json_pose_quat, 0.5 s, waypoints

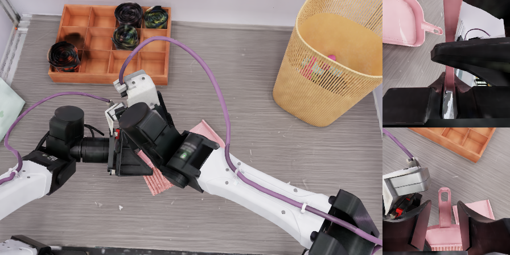R 308 80 195, 73 42 -54, 50 -86 1, 48. L 217 65 139, 9 -96 -25, -41 -26 87, 9. Camera 4 -33 863, 40 1 -92, 5 -100 2
{"right": {"position": [0.308, 0.080, 0.195], "rotation": [0.121, -0.846, -0.230, -0.466], "gripper": 0.048}, "left": {"position": [0.217, 0.065, 0.139], "rotation": [0.590, 0.778, -0.140, 0.167], "gripper": 0.009}}

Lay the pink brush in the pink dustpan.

{"right": {"position": [0.311, 0.083, 0.201], "rotation": [0.128, -0.838, -0.235, -0.476], "gripper": 0.000}, "left": {"gripper": 0.000}}
